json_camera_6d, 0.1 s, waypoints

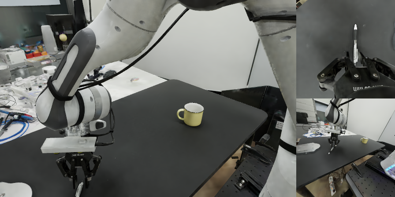R -212 273 613, 3 99 12, -100 3 -4, 34. Camera 559, 0 -88 -47
{"arm": {"position": [-0.212, 0.273, 0.613], "rotation": [0.041, 0.121, -0.992, -0.999, 0.032, -0.038], "gripper": 0.034}}

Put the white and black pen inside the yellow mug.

{"arm": {"position": [-0.220, 0.283, 0.623], "rotation": [0.043, 0.134, -0.990, -0.999, 0.022, -0.040], "gripper": 0.034}}
